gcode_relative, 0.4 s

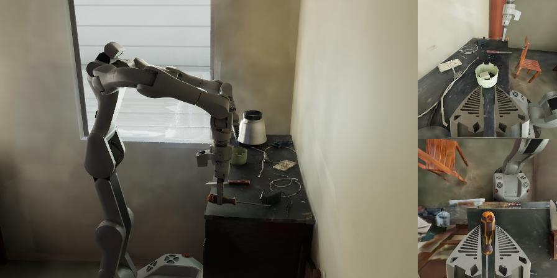R 526 -385 46, 0 0 -100, 2 100 0, 38. L 556 214 91, 17 -75 -64, -97 -22 0, 31. Camera 614 -1771 814, -9 94 -34, 100 10 0

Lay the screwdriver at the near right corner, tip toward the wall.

T1 G91 G1 X0.0 Y0.3 Z-10.6 A0.1 B0.2 C0.6 S23.4
T2 G91 G1 X0.0 Y0.0 Z0.0 A0.0 B0.0 C0.0 S32.7
